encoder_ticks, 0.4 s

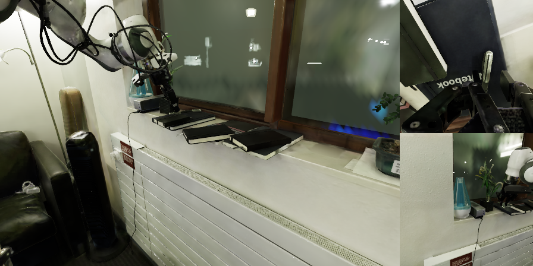R joints 12 27 5 -85 -21 127 55, 747 161 48, 32 -17 -93, 46 89 0, 30. Camera 189 -489 250, 69 64 -34, 68 -74 -2
2185,2360,2103,1081,1809,3495,2675,30

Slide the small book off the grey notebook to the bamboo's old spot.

2060,2235,2140,954,1927,3524,2290,30
